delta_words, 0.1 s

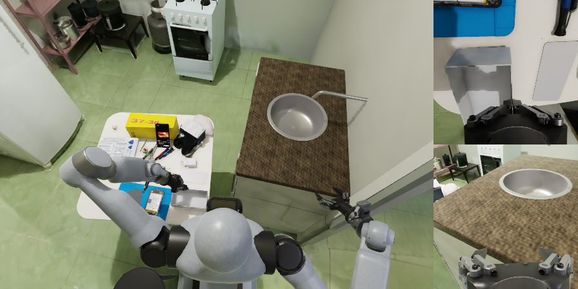R 497 1073 401, -24 57 79, 96 0 29, 90. L -149 1241 469, 51 86 4, 11 -11 99, 2. Camera 1311, 0 86 52, 100 0 0

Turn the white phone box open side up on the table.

L left 1 down 11 away 4 tipnear 6 tipleft 1 close 2
